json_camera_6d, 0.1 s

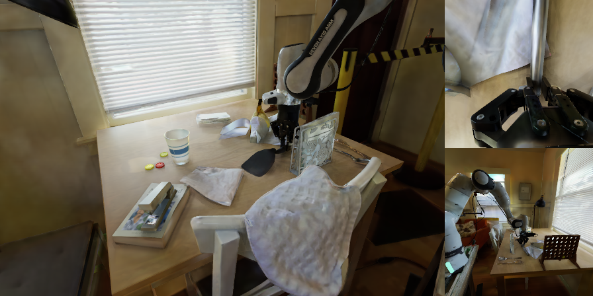R 233 -6 874, 6 88 47, 67 32 -67, 21. Camera 441, -6 -88 -47
{"arm": {"position": [0.233, -0.006, 0.874], "rotation": [0.739, -0.356, 0.571, 0.671, 0.316, -0.671], "gripper": 0.021}}

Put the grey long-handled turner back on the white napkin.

{"arm": {"position": [0.232, -0.029, 0.862], "rotation": [0.741, -0.359, 0.568, 0.669, 0.316, -0.673], "gripper": 0.000}}
